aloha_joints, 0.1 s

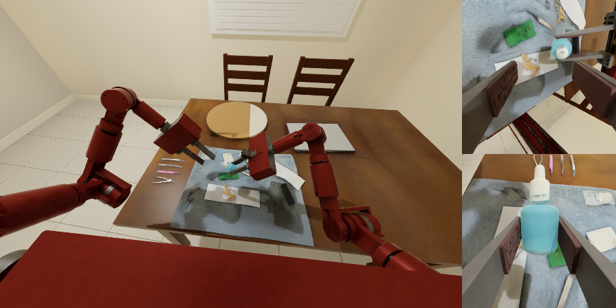R joints 145 -105 -92 -60 40 101 -67, 475 31 117, -2 74 -67, 100 4 2, 34. L joints -132 -86 118 -104 -64 104 -54, 471 129 170, -5 -67 -74, -10 -74 67, 57. Torso joints 588. Base. Head 6 49. Camera 112 5 616, 66 6 -75, 9 -100 0
[-2.304, -1.498, 2.062, -1.808, -1.116, 1.819, -0.939, 0.61, 2.532, -1.836, -1.598, -1.049, 0.707, 1.766, -1.162, 0.36, 0.588, 0.000, 0.000, 0.000, 0.099, 0.850]

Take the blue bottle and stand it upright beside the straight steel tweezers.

[-2.277, -1.523, 2.060, -1.857, -1.077, 1.793, -1.044, 0.61, 2.487, -1.837, -1.619, -1.064, 0.782, 1.690, -1.127, 0.00, 0.588, 0.000, 0.000, 0.000, 0.099, 0.849]
